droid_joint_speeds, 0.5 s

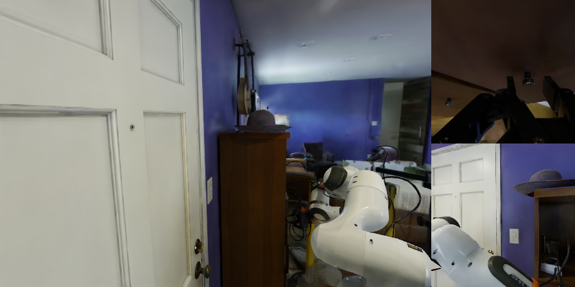R joints -97 62 26 -82 81 146 -15, 751 294 -590, 36 82 -44, 61 15 78, 37. Camera -623 96 101, 87 47 -13, 47 -88 -3

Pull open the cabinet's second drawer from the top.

[0.03, 0.04, 0.00, 0.05, 0.00, 0.01, 0.01, 0.62]
